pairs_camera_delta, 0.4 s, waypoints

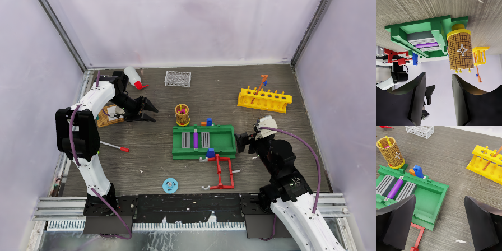R 215 24 841, -34 -70 63, 94 -32 15, 75. L -148 -41 962, 57 44 69, 16 -89 42, 39. Camera 950, -3 -50 -87

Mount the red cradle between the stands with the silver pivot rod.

R: position x=+0 y=+0 z=+0 rotation rx=-0.1 ry=+0.0 rz=+0.0 grip=+1 | L: position x=-95 y=+74 z=+0 rotation rx=+6.7 ry=-27.8 rz=+19.7 grip=+1
